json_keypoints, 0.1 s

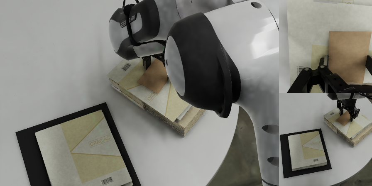R 668 51 79, -1 0 -100, -70 -72 0, 66. Camera 1 217 1032, 54 -9 -84, -17 -98 0
{"arm": {"points": [668.9, 50.5, 199.1, 698.0, 81.6, 78.9, 638.1, 19.7, 79.3]}}

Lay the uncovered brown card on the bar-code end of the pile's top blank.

{"arm": {"points": [667.0, 51.0, 201.5, 689.7, 75.7, 81.4, 642.5, 26.8, 81.7]}}
